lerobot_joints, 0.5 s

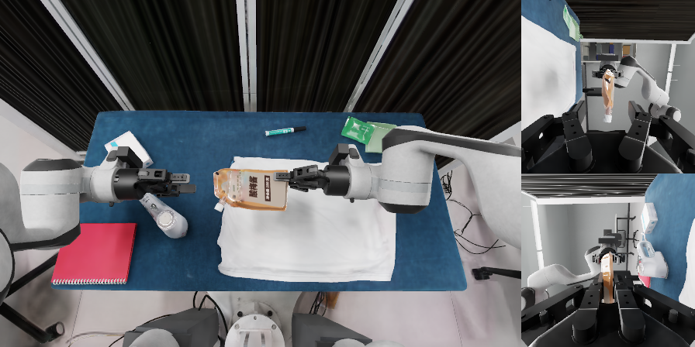R joints -59 29 52 -139 71 105 -108, 433 -48 231, -1 100 2, 0 2 -100, 10. L joints 13 16 13 -140 -71 79 23, 405 176 234, 6 -100 -1, 0 -1 100, 59. Camera 189 -5 858, 38 1 -93, 5 -100 1
{"right_j1.pos": -58.9, "right_j2.pos": 28.8, "right_j3.pos": 51.9, "right_j4.pos": -139.3, "right_j5.pos": 70.9, "right_j6.pos": 104.9, "right_j7.pos": -108.3, "right_grip.pos": 12, "left_j1.pos": 13.4, "left_j2.pos": 16.1, "left_j3.pos": 13.0, "left_j4.pos": -139.9, "left_j5.pos": -70.5, "left_j6.pos": 78.5, "left_j7.pos": 23.3, "left_grip.pos": 70}

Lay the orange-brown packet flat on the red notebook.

{"right_j1.pos": -59.2, "right_j2.pos": 30.7, "right_j3.pos": 52.4, "right_j4.pos": -138.5, "right_j5.pos": 70.9, "right_j6.pos": 105.5, "right_j7.pos": -108.0, "right_grip.pos": 0, "left_j1.pos": 13.5, "left_j2.pos": 16.5, "left_j3.pos": 12.9, "left_j4.pos": -139.6, "left_j5.pos": -70.4, "left_j6.pos": 78.3, "left_j7.pos": 23.5, "left_grip.pos": 70}
